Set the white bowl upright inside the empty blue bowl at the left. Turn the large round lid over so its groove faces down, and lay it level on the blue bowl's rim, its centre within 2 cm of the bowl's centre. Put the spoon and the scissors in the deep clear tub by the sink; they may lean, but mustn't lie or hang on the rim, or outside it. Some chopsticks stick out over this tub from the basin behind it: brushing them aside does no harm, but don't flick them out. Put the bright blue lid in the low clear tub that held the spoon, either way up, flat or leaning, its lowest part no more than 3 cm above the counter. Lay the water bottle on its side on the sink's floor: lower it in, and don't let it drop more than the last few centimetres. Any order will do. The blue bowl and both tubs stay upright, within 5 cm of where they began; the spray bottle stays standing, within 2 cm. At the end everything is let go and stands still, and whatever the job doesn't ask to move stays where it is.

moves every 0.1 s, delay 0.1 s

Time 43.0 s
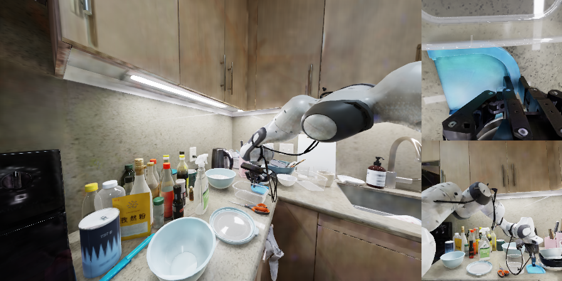C504 R576597447499599516426488566014e588485329

R545478464497501501490
R535467469496500502490
R521448478494500505490
R512433483492500507490
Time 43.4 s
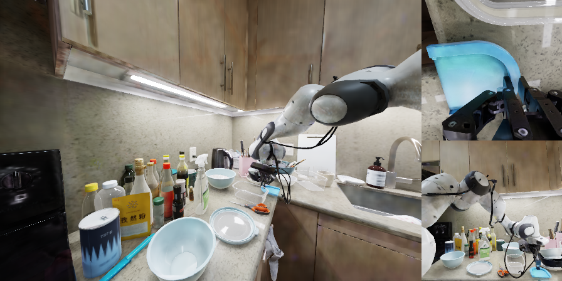C504 R588592440498599513426489567014e592475325

R500429484489500509490
R491431484488500509490
R471449481485500510490
R454467479483500511490
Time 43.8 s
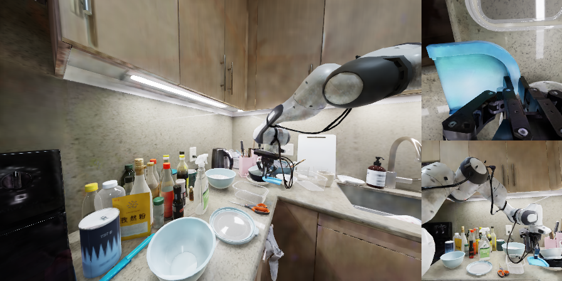C504 R584572436486599503427488567014e597468322

R435483476480501513490
R424492476478502515490
R428496480479503514490
R436499486481503512490
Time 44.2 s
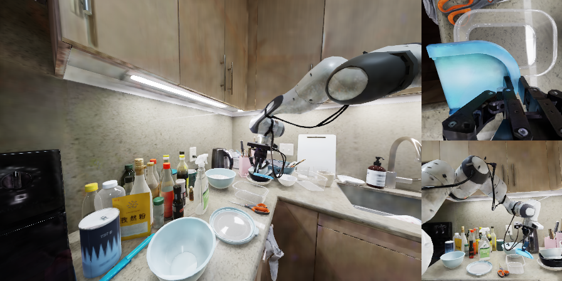C504 R562567425470594483427489567014e598469323

R455501493485503508490
R469502497488503504490
R485502502492503501490
R495502504494503499490
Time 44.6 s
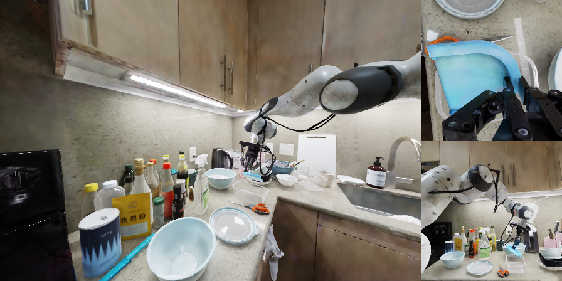C504 R549567422462588473428490568014e598473327

R500501505496503498490
R502501504496503498490
R502501503496504498490
R502502503496504498490
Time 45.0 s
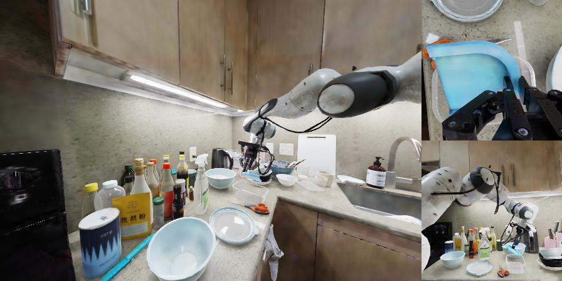C504 R549566422462588471428491569014e598475328

R502502503497503498490
R501502502
R500501501
hold
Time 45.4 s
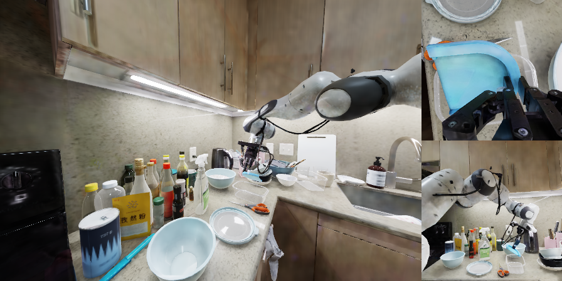C504 R549567423463588470430494571014e598477329

hold
hold
hold
hold
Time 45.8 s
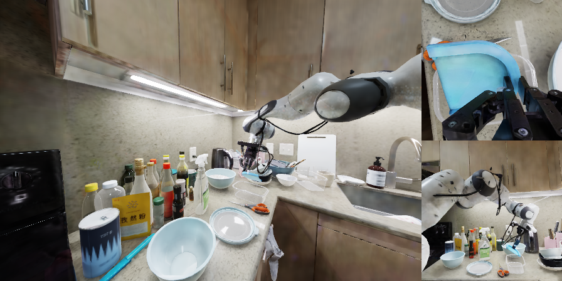C504 R549567423463588470430494571014e598478330

hold
R502508499
R502516499500501499490
R504536499500502499490
R505553500499503498490
R505558501500503498490
R503556501
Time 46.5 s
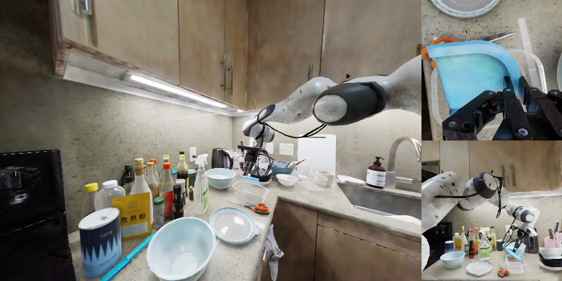C504 R551578423464588469431498572014e597481331

R501541502
R500527502
R499513503502500502490
R499505503503500502490
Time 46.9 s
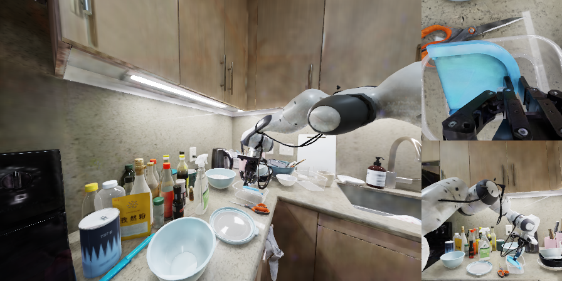C504 R551588422465588468432500574014e596486333

R499502503503500502490
R500501503503499502490
R500501502502499502490
R500501502502499502490
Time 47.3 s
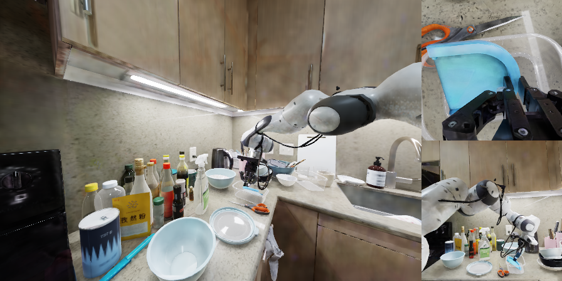C504 R551588423465588469432499574014e596486334

R500501502
hold
hold
R500501498
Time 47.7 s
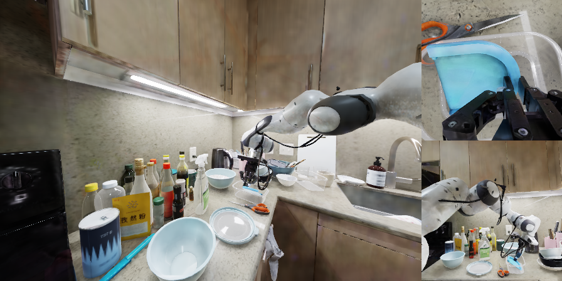C504 R551589424464588470432497573014e596486334

R500500498
hold
hold
hold
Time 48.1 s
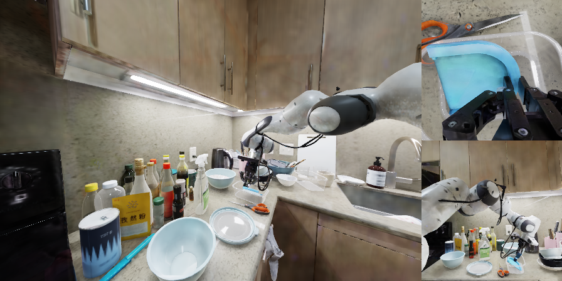C504 R551589423464588470432497573014e596486334

hold
R500498499500500500522
R500498499500500500522
R500498499500500500522
R500499499500500500514
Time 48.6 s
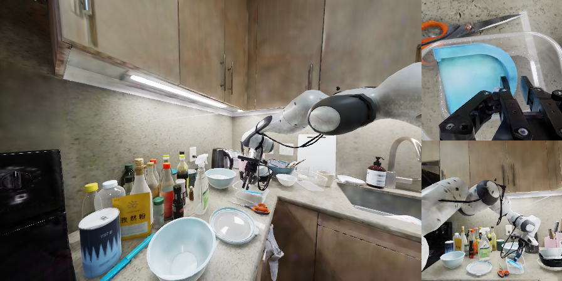C504 R551589423464588470432497573031e596485334

R500492499500500500505
R500484499
R500465498501499500500
R500448496501497499500
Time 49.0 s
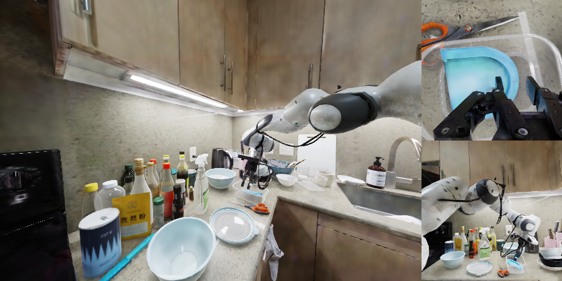C504 R550585424463588471432495573036e597483332

R502448487505485497500
R504456480510475494500
R505474472515463492500
R504488467518456490500
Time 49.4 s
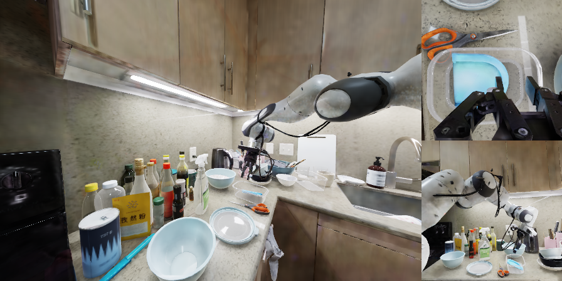C504 R550571421469591473419490558036e596475327

R504496467521452490500
R505499467522451490500
R508497467523450490500
R510495467523450491500
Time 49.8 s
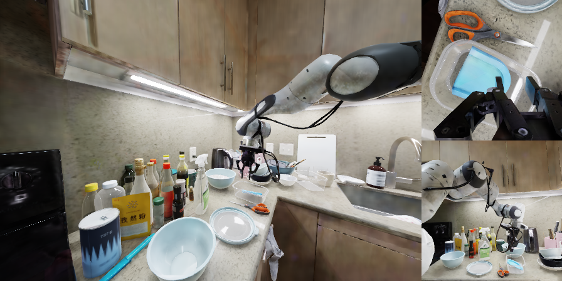C504 R549570413488598484401490511036e594465317

R511492467523450491500
R510491466522450492500
R510490466522450492500
R508490467522449492500
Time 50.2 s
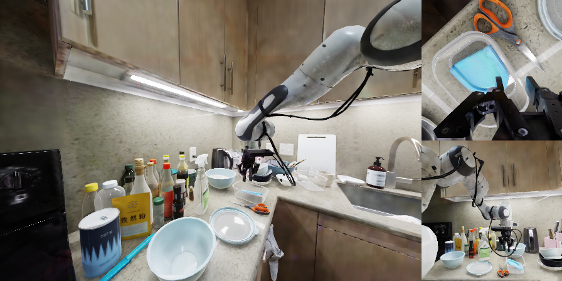C504 R549569405499600504408501460036e596454304

R507489467522449492500
R506489467522449493500
R503493467522451493500
R501498467521452494500
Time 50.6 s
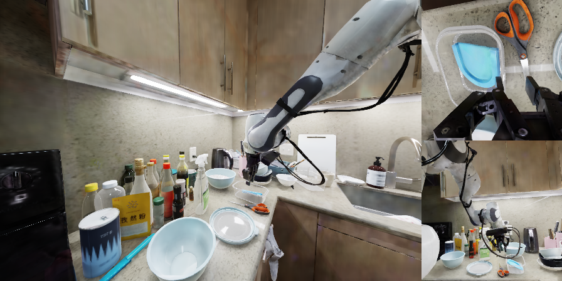C504 R550568396499596527440521423036e603446294

R498510471515465495500
R496521477509477497500
R496522488505489498500
R495520498504495499500
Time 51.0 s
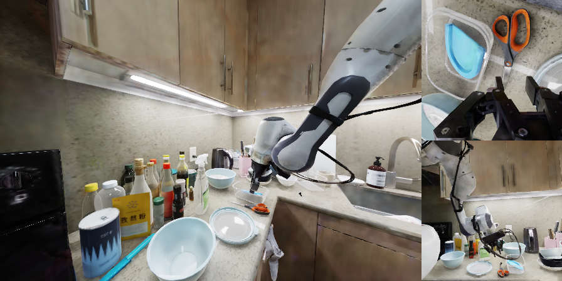C504 R549574385491593536467531411036e607444290

R496512507503499499500
R497506512503501499500
R498502515503502499500
R499499516503502499500
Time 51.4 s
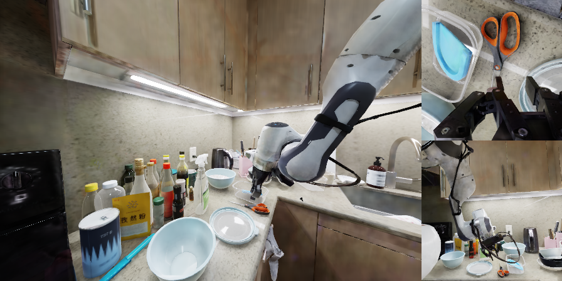C504 R548577383491593536469532410036e606444291

R499499516502502499500
R499499516
R498499515
R497500513
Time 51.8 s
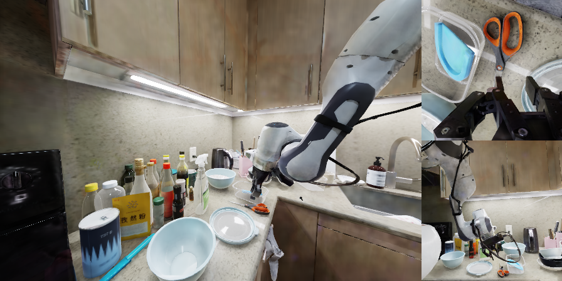C504 R548576385491592537468533411036e605445291

R498501508
R499501504
hold
hold
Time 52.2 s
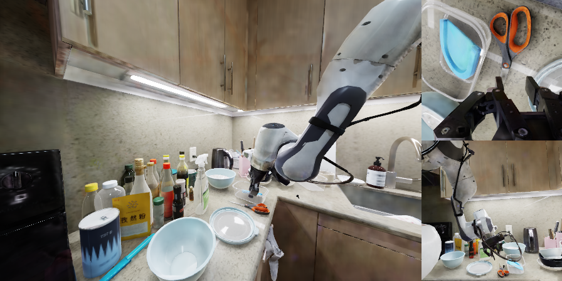C504 R547577388492592538468534412036e603445292

R502499498
R502499498
R502499498
R502499498
R501498498
R501498498
R501498498
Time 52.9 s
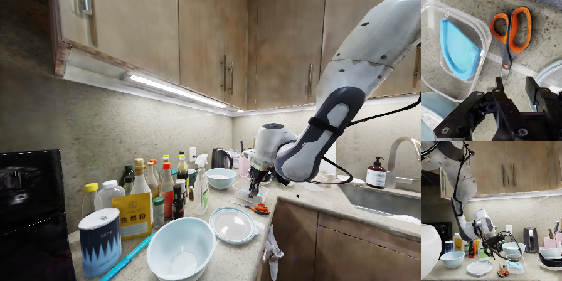C504 R548577387492592538468534412036e603446293

R500498498
R499500499500501500500
R498502499500502500500
R495508500501505501500
R492513502501507501500
R490523508504503507500
R488531513506499513500
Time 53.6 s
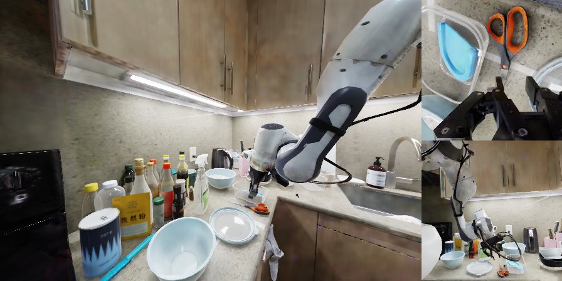C504 R546578387493592539463534414036e601447294

R489536517508495517500
R493540516508494518500
R497538514506495514500
R499534513505496511500
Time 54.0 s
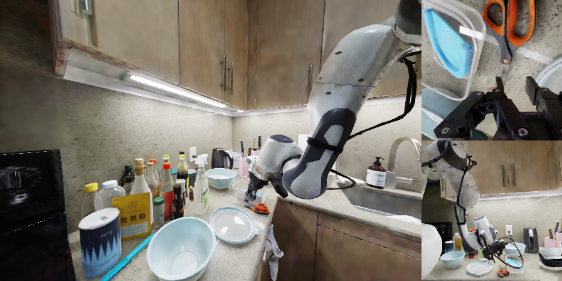C504 R543586391476586545461534414036e594452299

R501529512503498507500
R501523513503499505500
R501518513502499503500
R500514513502500503500
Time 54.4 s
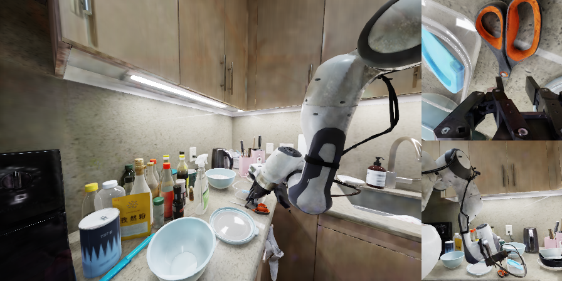C504 R544593392472584546462534414036e589458305

R500510511
R499507509
R499505507
R499504506
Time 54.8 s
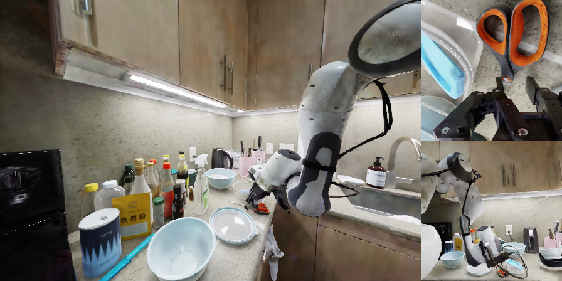C504 R544595393472584546462534414036e587460306

R499504506
R500504505
R500504504
R499503502
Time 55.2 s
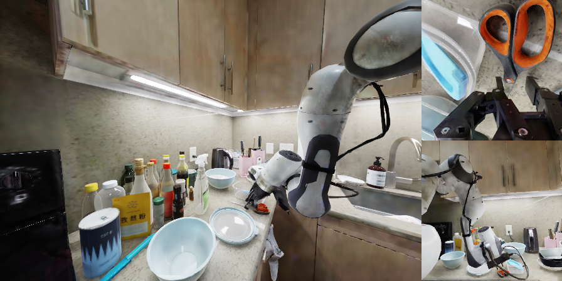C504 R545596395470583547461534415036e587461307

R498501500
R498500499
R499500498
hold
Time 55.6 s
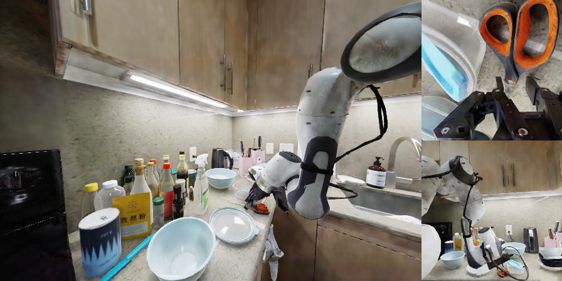C504 R544596395469583547460534415036e586462308

hold
hold
R501501500497499500495
R502501500495499501495
R503502500493498502500
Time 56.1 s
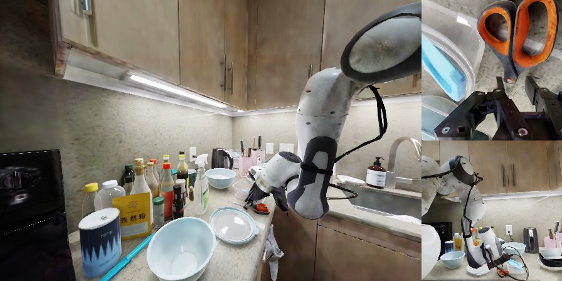C504 R543596395468583546461532414031e589462310

R505502501492499501500
R505501500494500500500
R505501500496501499500
R504501498497501498500
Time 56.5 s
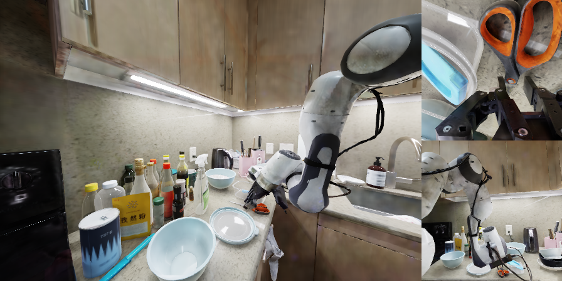C504 R544596396465584541461527412031e596462315

R502500496498500498500
R502500496
R502500496
R502500496
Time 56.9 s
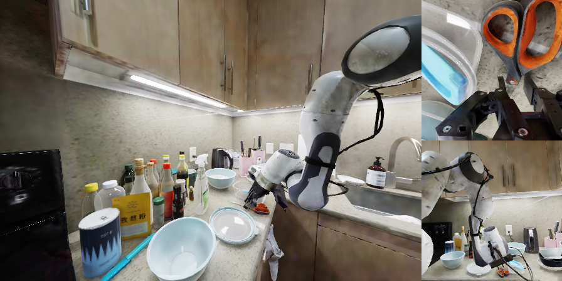C504 R544596396466585540461526412031e597461315

R502500497
R502500498
R502500498
R502500498
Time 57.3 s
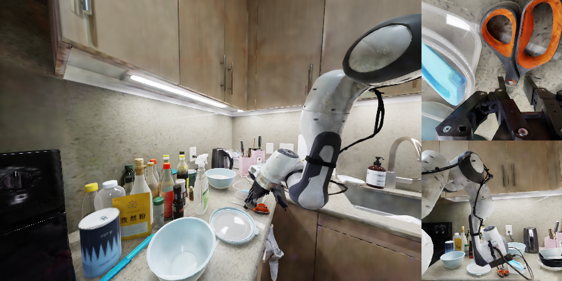C504 R544596395467585540461526412031e597461315

R502500498
R502500498
R502500498
R502500498
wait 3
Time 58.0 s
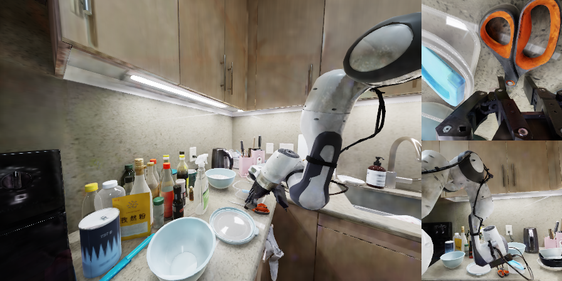C504 R544596395467586539461526412031e597461315

hold
hold
hold
R500500501500500500469
R500500501500500500469
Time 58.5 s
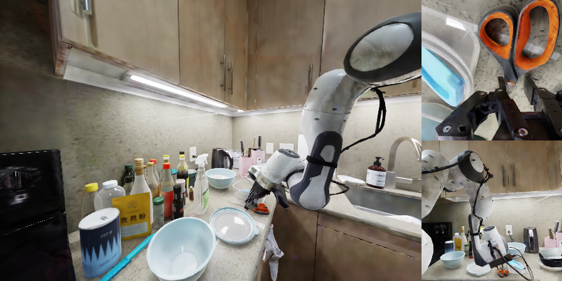C504 R544596395467586539461526411028e597461315

R500499502500500500472
R499499502500500500476
R499494500500500499476
R498489498499501497477
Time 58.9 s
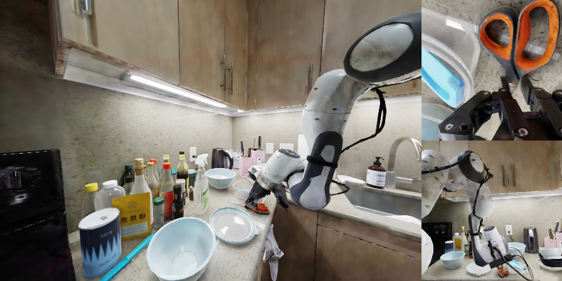C504 R545597395467586539461525412024e599460315

R497473494497502493490
R497457489495503489490
R498436487495505486490
R502422486494506484490
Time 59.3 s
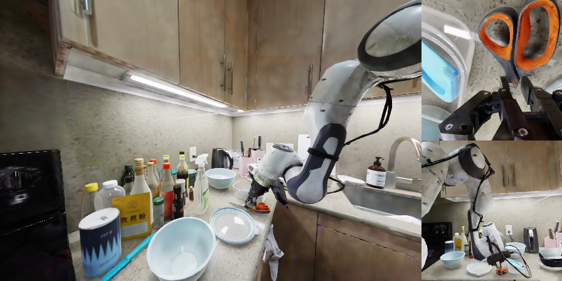C504 R543591392475590535461524411024e605454310

R518426489494508485490
R531437491493509487490
R554456503493512492490
R571470516493516496490
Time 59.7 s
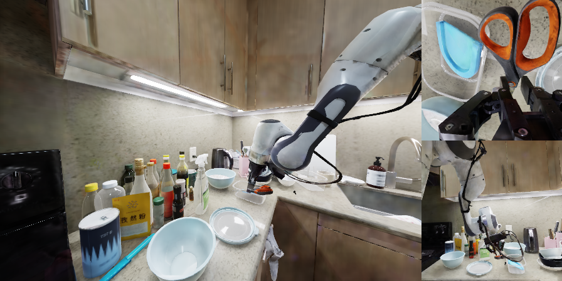C504 R550571391493595531455525414024e614445298

R581477525494518500490
R583480530494519501490
R583480532494519502490
R580478533494519502490
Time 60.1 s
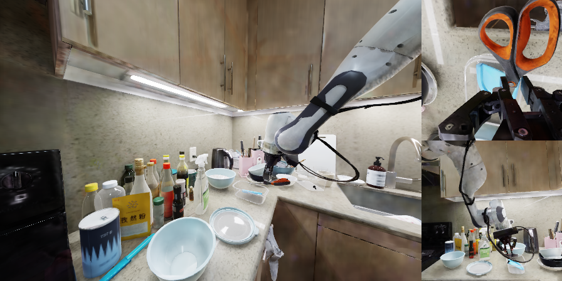C504 R578566399500597525440520423024e619442293

R578477536495520502490
R576477540495520502490
R574480542495520502490
R573484545494520503490
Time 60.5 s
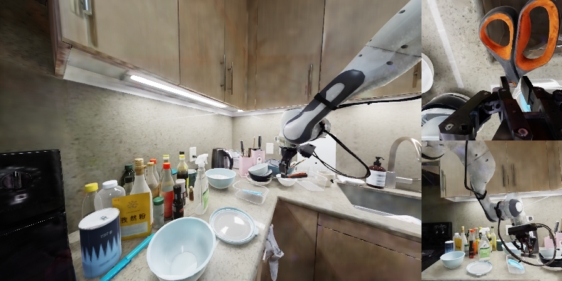C504 R605560408507598519424518437024e623442294

R571489548494520504490
R571494551494520504490
R571498554494520504490
R571500556494521504490
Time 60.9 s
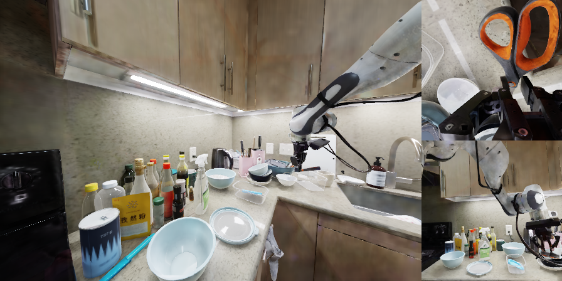C504 R630556418510599512413514453024e628445301

R570502559494522504490
R570504561494523503490
R570505563494523503490
R571507565494524503490
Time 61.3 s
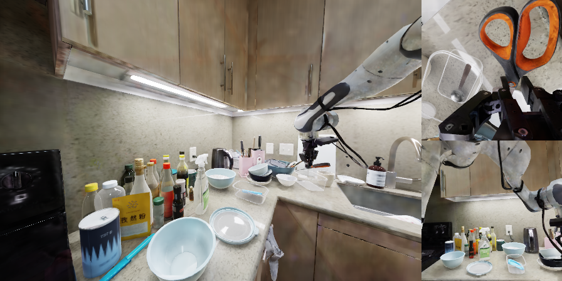C504 R654555429511599503405511472024e635454314

R566508563495522503490
R561508561496521503490
R544509553498516502490
R529508545499512502490
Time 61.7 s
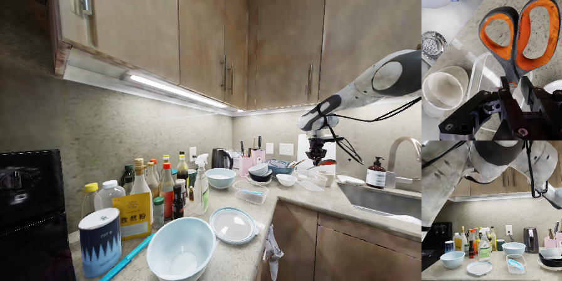C504 R675556441510599495401510491024e641467327

R511507535500507502490
R499505527501504502490
R494504521501503502490
R492503517
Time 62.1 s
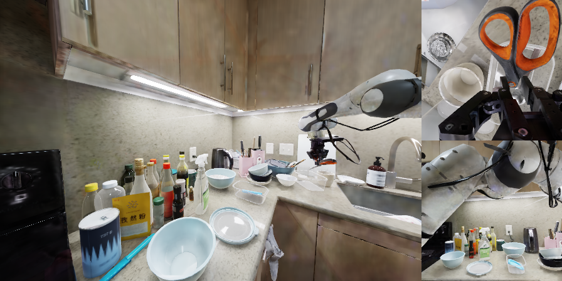C504 R680557446510599493401509496024e645478334

R491502514
R491503513
R492502512
R495500510
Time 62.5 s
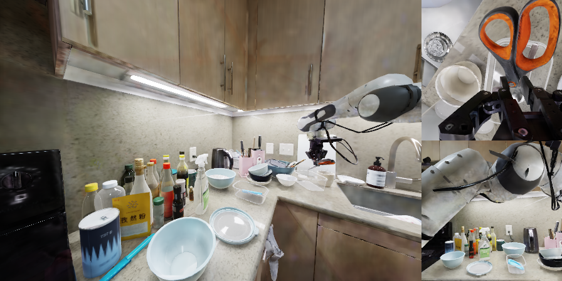C504 R678558448507599493400507497024e645481336

R498497506
R501496503
R502496500
R502497499
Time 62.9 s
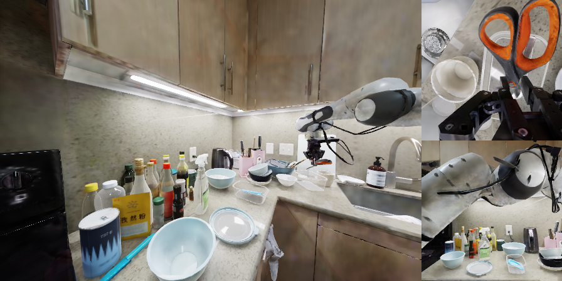C504 R678558450508600494400508498024e644483337

R501499498
R500501498
R500501498
R500501498
R500501498
R500501498
R500501498
R500501498
hold
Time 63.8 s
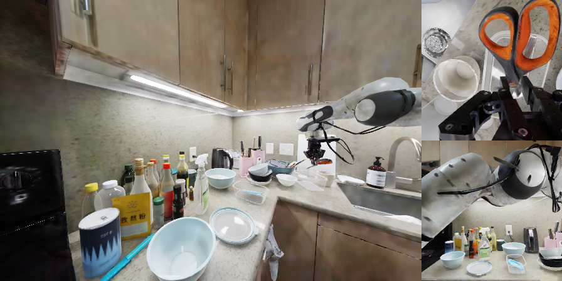C504 R678558450508599494400508498024e644483337

hold
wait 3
R500504501
R501511502
R501527506
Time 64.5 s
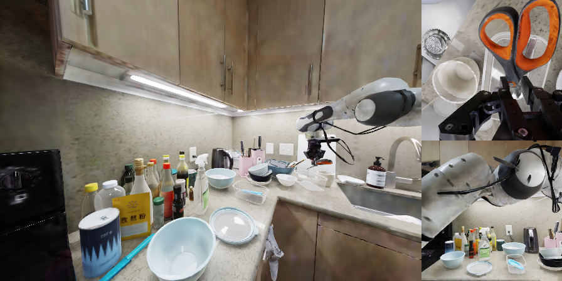C504 R678558449508599493400508498024e644484338

R502541510
R502552513
R503558515
R502552514
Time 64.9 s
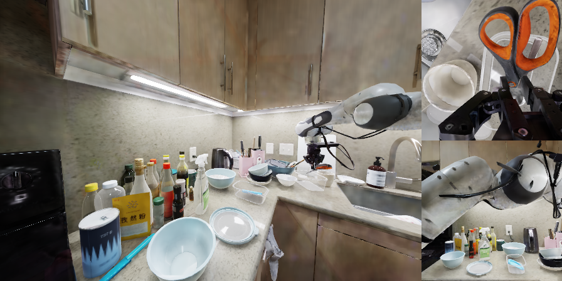C504 R678570450507599492400507497024e645487339

R502542514
R502528513503500499490
R502517512503500499490
R502508511503501499490
